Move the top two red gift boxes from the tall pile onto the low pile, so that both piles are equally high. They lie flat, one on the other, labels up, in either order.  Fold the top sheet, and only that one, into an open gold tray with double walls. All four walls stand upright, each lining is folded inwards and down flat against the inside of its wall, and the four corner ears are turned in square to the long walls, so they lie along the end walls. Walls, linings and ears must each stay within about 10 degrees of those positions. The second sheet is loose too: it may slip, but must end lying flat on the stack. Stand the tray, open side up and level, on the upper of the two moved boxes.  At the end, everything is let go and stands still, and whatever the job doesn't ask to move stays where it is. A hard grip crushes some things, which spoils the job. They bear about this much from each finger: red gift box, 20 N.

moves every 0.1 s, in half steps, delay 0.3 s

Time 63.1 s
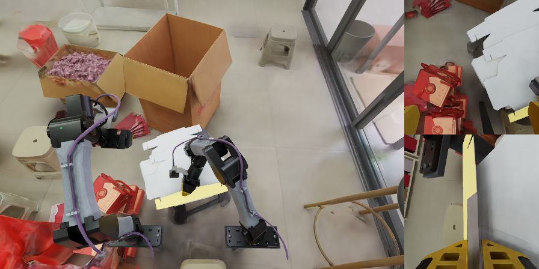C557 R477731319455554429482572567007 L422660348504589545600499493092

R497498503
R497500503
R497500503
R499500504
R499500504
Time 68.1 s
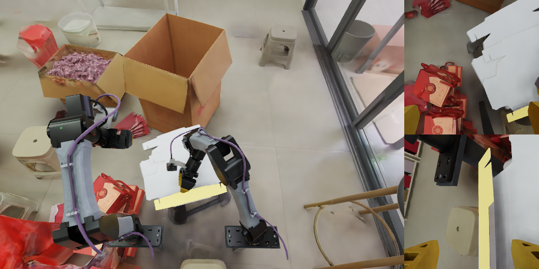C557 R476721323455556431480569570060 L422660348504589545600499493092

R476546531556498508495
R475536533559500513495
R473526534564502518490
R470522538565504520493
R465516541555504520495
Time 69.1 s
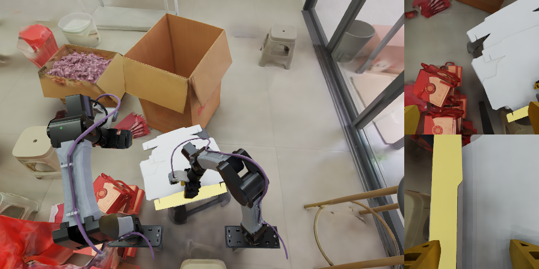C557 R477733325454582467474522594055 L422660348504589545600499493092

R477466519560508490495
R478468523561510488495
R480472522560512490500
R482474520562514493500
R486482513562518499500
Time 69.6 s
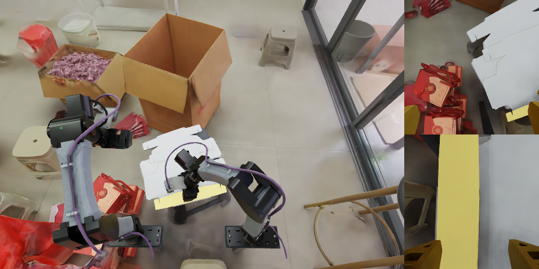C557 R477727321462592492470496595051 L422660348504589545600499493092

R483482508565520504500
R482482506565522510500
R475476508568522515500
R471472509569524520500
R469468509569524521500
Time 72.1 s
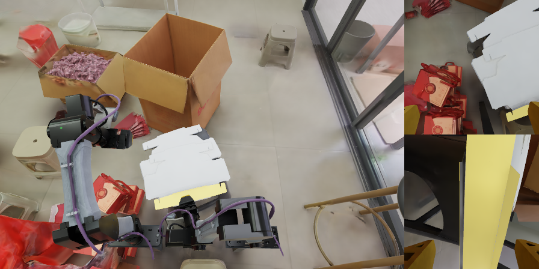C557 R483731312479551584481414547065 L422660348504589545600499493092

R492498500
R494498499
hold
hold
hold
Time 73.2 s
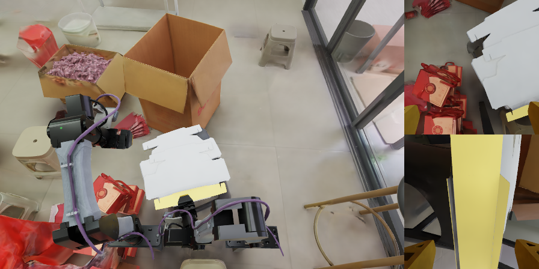C557 R480731314478547585487412545065 L422660348504589545600499493092

R497518514
R500516506495498497500
R504514501495498497500
R504514499495498497490
R504512499495498497490
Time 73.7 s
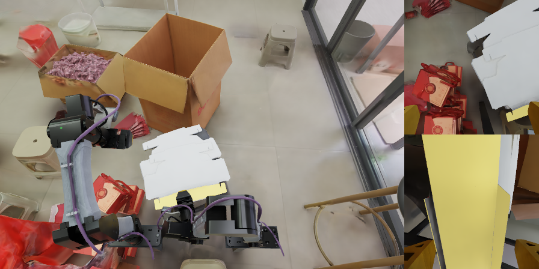C557 R478733319479545587488411544065 L422660348504589545600499493092

R504510499495498497481
R504508499495498497486
R507504498497498497479
R507502498497500497485
R509498496499500498478
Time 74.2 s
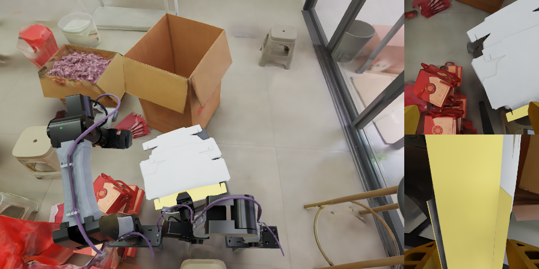C557 R478733319478546586488411545043 L422660348504589545600499493092

R510494494499500498485
R508490492499500498477
R510486492499500498485
R508488494498500500495
R508496492
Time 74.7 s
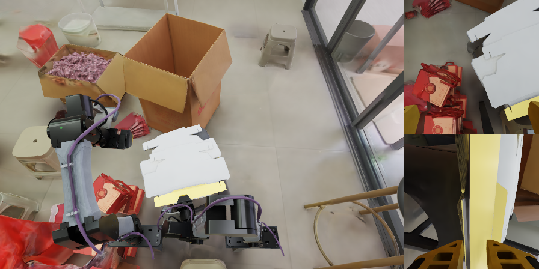C557 R478733319479547586487412545006 L422660348504589545600499493092

R506498491
R506498491
R504496493
R504496493
R504496493
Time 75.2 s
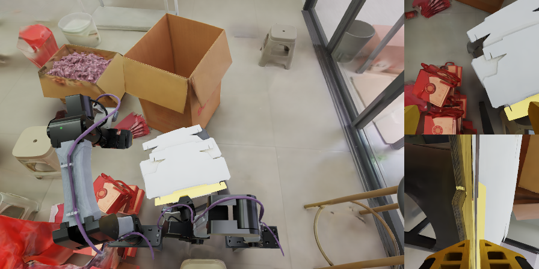C557 R478732319479546586488411545003 L422660348504589545600499493092

R503498497
hold
hold
hold
hold
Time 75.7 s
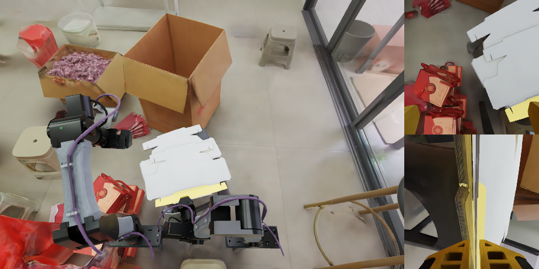C557 R479732318479548585487412546003 L422660348504589545600499493092

R499494504484500496497
R499490506471500493497
R494486507457500491497
R491488510452500488497
R494496507448498485497
R497502503445496480497
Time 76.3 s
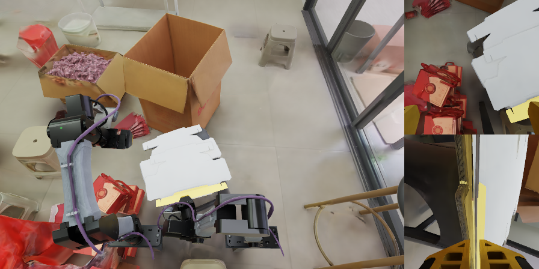C557 R479730318479554581485416552003 L422660348504589545600499493092

R498504501443494480497
R496502501443492481497
R496500499442492483497
R494500499442490483497
R494502499442490483497
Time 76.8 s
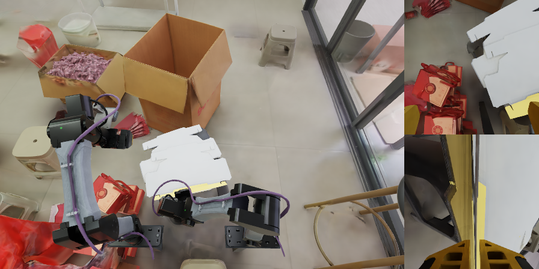C557 R478728321486577562483437576003 L422660348504589545600499493092

R495508497441490481497
R501518490455490482497
R501518488454490484497
R501516490452490486497
R497512497460492488497
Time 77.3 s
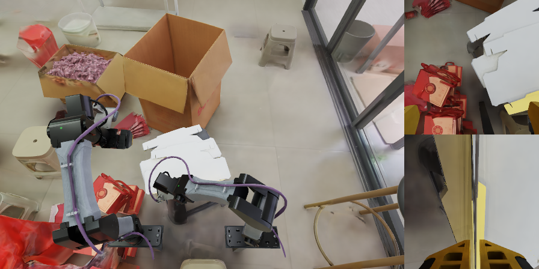C557 R477725325491593536481463591003 L422660348504589545600499493092

R496510501457492489497
R499512496453490488497
R497514495457492489497
R501514490469492492497
R504512483479492495497
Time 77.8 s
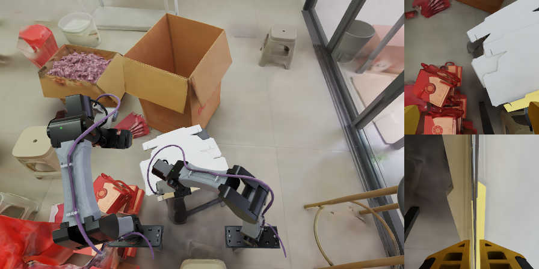C557 R476725327498599513478487597003 L422660348504589545600499493092

R502510484484494496497
R499510489486494497497
R498510491488494497497
R497510495490496498497
R501508496494498499497
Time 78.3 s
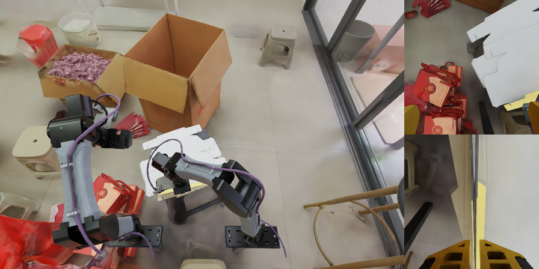C557 R477725326500600504477496597003 L422660348504589545600499493092

hold
hold
hold
hold
hold
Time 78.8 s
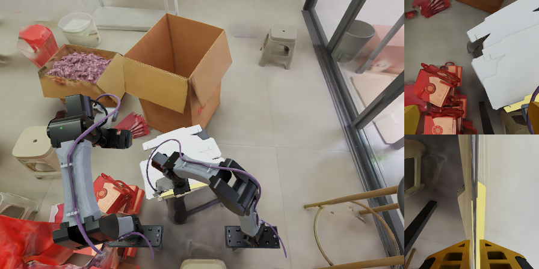C557 R476727325501600500475500597003 L422660348504589545600499493092

R490500508500518500497
R478498515500534500497
R470498519502548500497
R470496521502558500497
R474496520500562500497
R475498525500564498497
R477500527500566498497
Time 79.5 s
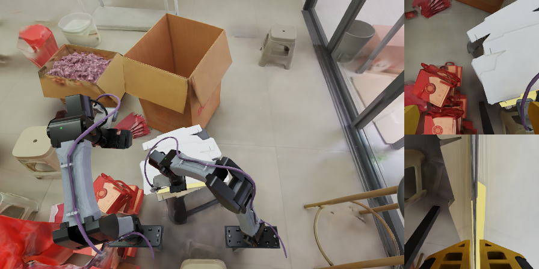C557 R473727328501600499487501599003 L422660348504589545600499493092

R479500528502566499497
R482500529502566499497
R482498531502566499497
R483498533500566498497
R485500533501566496497
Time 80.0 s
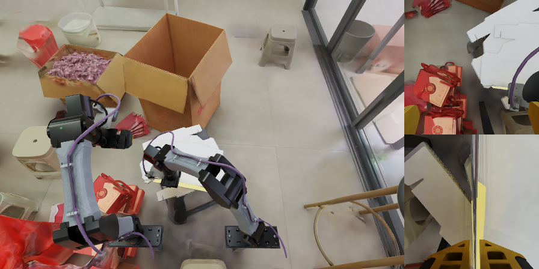C557 R467727333500600499525501597003 L422660348504589545600499493092

R489500534501566496497
R492502533501564496497
R496502534501564496497
R497502536501566496497
R499500537501566496497
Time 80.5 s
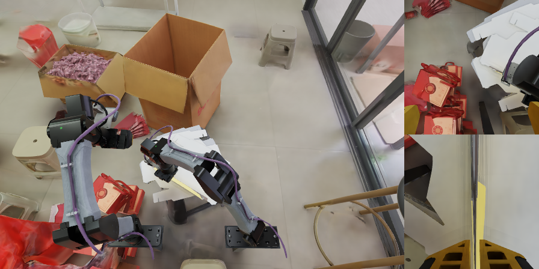C557 R463726339499600499555501583003 L422660348504589545600499493092

R501502529497570495497
R507506522495572495497
R508508518493572494497
R511508521493572494497
R510506527495570495497
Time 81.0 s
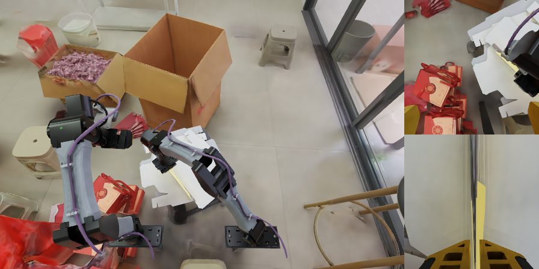C557 R460726349498600502579501561003 L422660348504589545600499493092

R512504534499568496497
R514502536499566496497
R516502535501564494497
R514502534501564494497
R519504532500564494497
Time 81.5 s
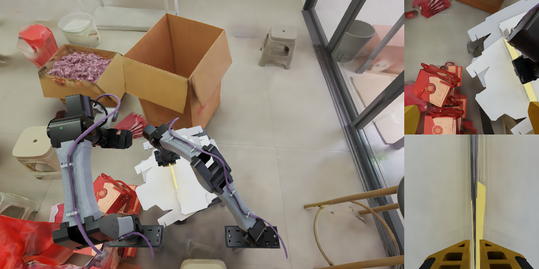C557 R461726355499600499598502522003 L422660348504589545600499493092

R521504532500564494497
R525504531500564494497
R526504529501564494497
R527504525501564494497
R527504525501564494497
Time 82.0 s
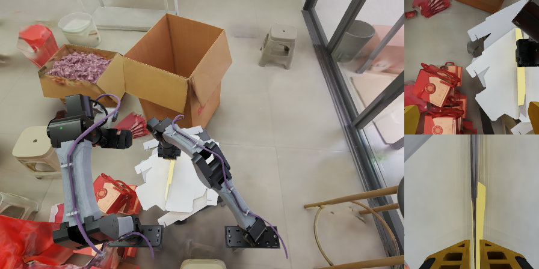C557 R463726362498600498599501490003 L422660348504589545600499493092

R527504525501564494497
R529506526501564494497
R531506524501564494497
R531506522500564494497
R532506518500564494497
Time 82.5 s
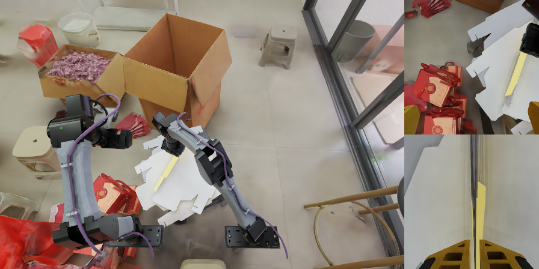C557 R468726367498600498589501455003 L422660348504589545600499493092

R533506517501564494497
R532506512501564494497
R533506508501564494497
R526504504501548494497
R523498506503544497497
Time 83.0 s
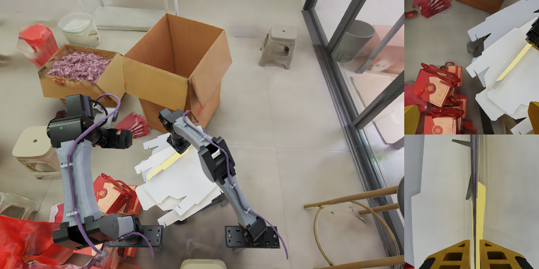C557 R473726371499600498568500426003 L422660348504589545600499493092

R521494507505542497497
R523494506507542498497
R528494505505544497497
R530494503505544497497
R532494504505546497497
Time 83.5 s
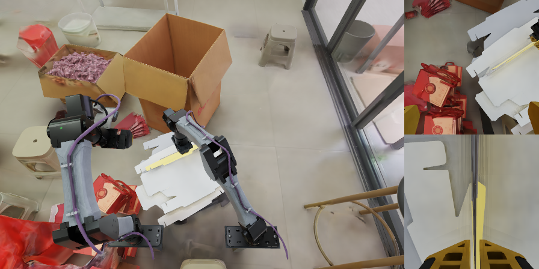C557 R476728372499600496544497410003 L422660348504589545600499493092

R526494502505536495497
R520494501503524495497
R514494501503516495497
R513494499503510497497
R511494499503508497497
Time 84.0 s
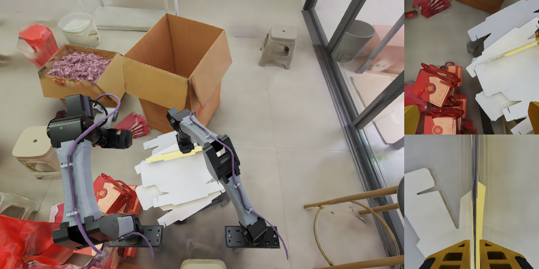C557 R479728372498600497526497403003 L422660348504589545600499493092

R511494499503506495497
R511494499503506497497
R511494499503504497497
R508494500
R505494503
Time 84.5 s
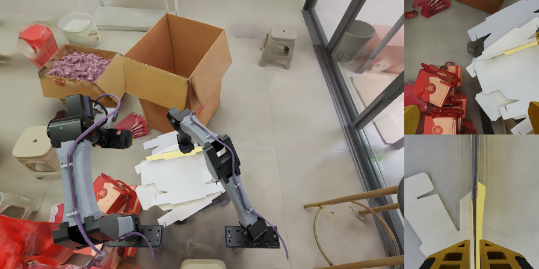C557 R480728372499600497521497402003 L422660348504589545600499493092

R503494505
R503494505
R501494504
R501494504
R500496502
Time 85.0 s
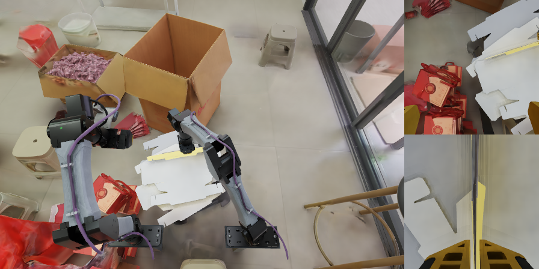C557 R481728372500600497520497402003 L422660348504589545600499493092

R498496501
R498496501
R496496501
R496496501
R496496501
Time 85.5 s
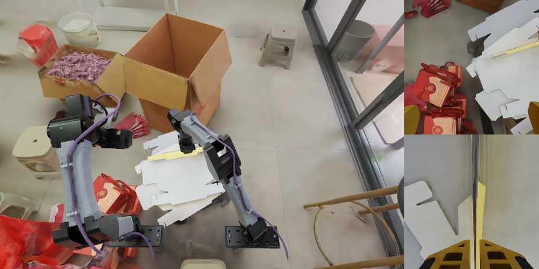C557 R481728372501600498520498402003 L422660348504589545600499493092

R496496501
R496496501
R496498501
R498498501
R498498501
hold
R498498501502500500514
R498498501502500500509
R498498501501500502507
hold
R498504500
R498506500
R499508498
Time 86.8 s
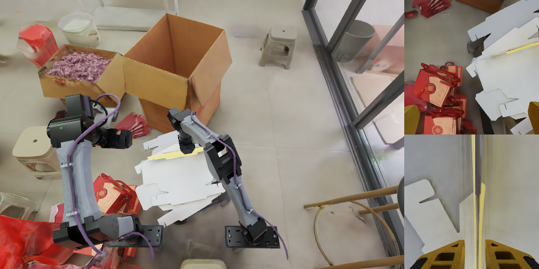C557 R481727372500600499520499402013 L422660348504589545600499493092

R499504498498500500511
R501500496498500500511
R500462498498500500513
R500426498498500500507
R500430498499452498511
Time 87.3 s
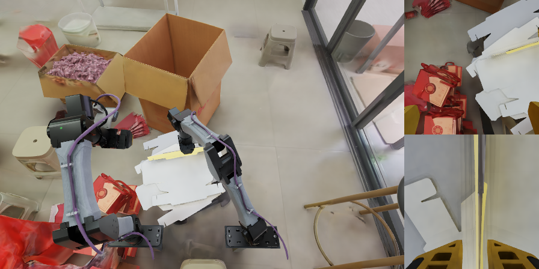C557 R481727373500600499520499402020 L422660348504589545600499493092

R506456491497406495508
R514492479492366490511
R514504479492346490508
R510502484494336492512
R507502487496332493508
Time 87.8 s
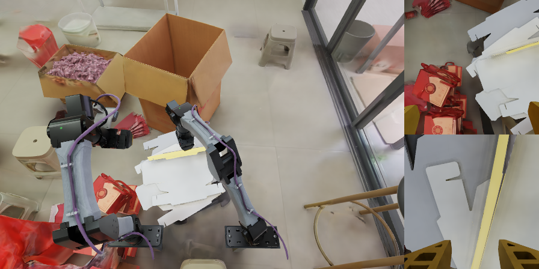C557 R479717375497600503542504409038 L422660348504589545600499493092

R507502489496328493511
R504502491495328495508
R504502491495326495512
R501502494497326495508
R501502496497326497511
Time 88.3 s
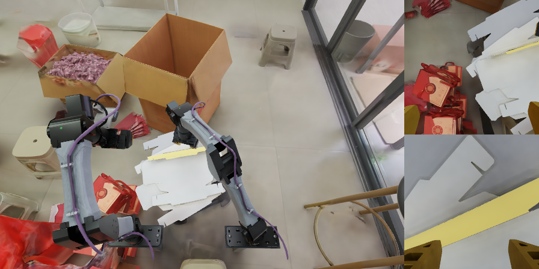C557 R480717374499600501600501492057 L422660348504589545600499493092

R501502496499326498508
R500502498499326498512
R500504498499326496508
R504504468511368497500
R509502440523412500500
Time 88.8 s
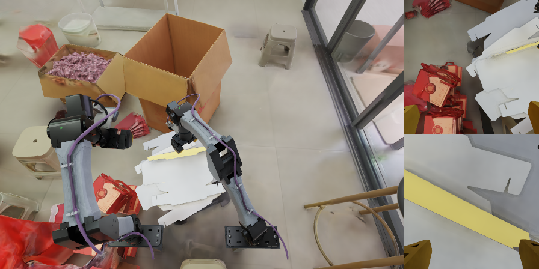C557 R481717373500600500558500581075 L422660348504589545600499493092

R510496435528448503500
R486478451544464515500
R474482465551474519500
R482498466546480516500
R483498463546484514500
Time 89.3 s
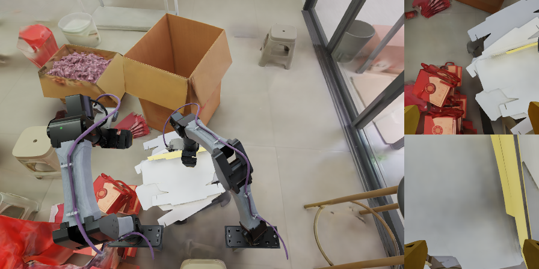C557 R486717359499600505506495600079 L422660348504589545600499493092

R481496462548486516500
R484494465544488515500
R483486463545488518500
R483486461547492518500
R485488461543494517500
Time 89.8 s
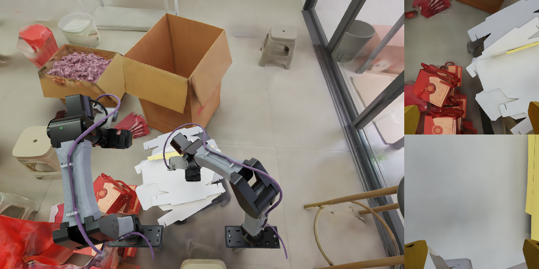C557 R488718345492597523495476597079 L422660348504589545600499493092

R486486457543494517500
R488484458545496519500
R490486458543498519500
R491482454542500521500
R489478454544500521500
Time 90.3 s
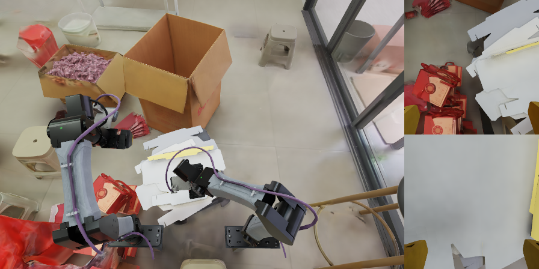C557 R490718329481588544485453587079 L422660348504589545600499493092

R492480457540502520500
R494488459542502523500
R496494468544504523500
R497498472540504522500
R492500492535506523500
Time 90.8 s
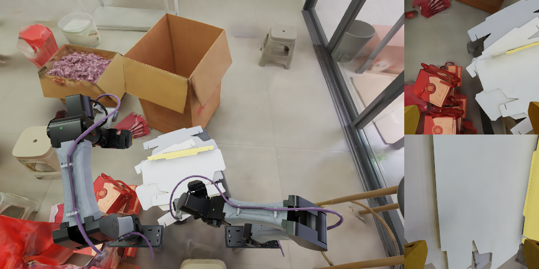C557 R490718315471576557480436574079 L422660348504589545600499493092

R485500509531510526500
R484504515525508525500
R483506512521506522500
R479500509519504521500
R478498505518502517500
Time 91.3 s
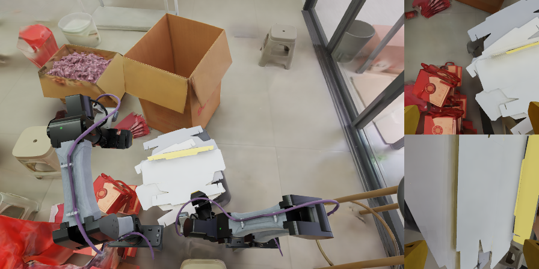C557 R493723309464562569480422560079 L422660348504589545600499493092

R478498505517502515500
R483500504517500515500
R484500504515500512500
R486494505514502512500
R484486504512502511500
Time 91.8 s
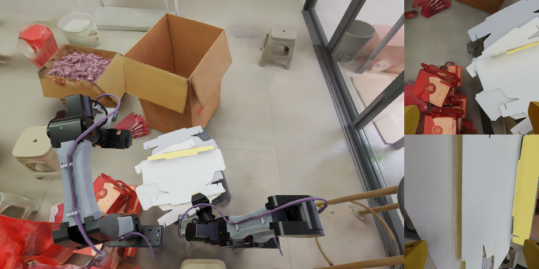C557 R492727310461556573484418554079 L422660348504589545600499493092

R486486505510502511500
R491490504509502506500
R493492504507502504500
R495492503505502503500
R495494503
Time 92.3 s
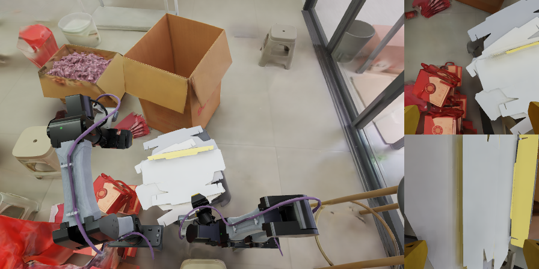C557 R491727310458552574487416552079 L422660348504589545600499493092

R496496501
hold
hold
hold
hold
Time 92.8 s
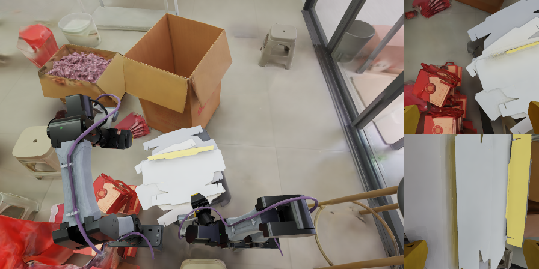C557 R490726310458549576489414549079 L422660348504589545600499493092

R500486500493508502500
R500472500487514503500
R499466498480524505500
R503468495474530506500
R517494492467534502500
R528512486463538499500
R531524483457540497500
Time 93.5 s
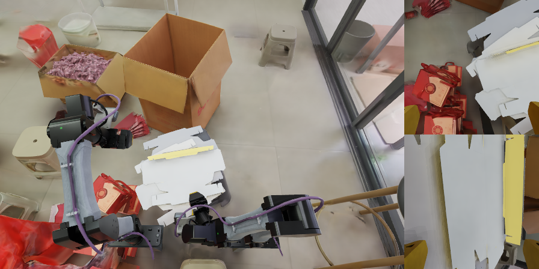C557 R487720310461552577497416555079 L422660348504589545600499493092

R530528481455542497500
R528526480455544499500
R528524478454544501500
R530524481454546501500
R530522479454548501500
